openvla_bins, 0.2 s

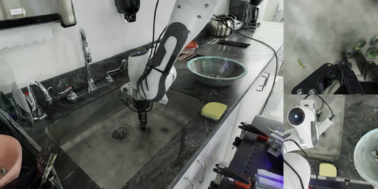R 5 142 840, 4 85 52, 11 51 -85, 20. Camera 572, -3 -85 -52

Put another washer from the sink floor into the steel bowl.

129 118 121 128 128 128 1
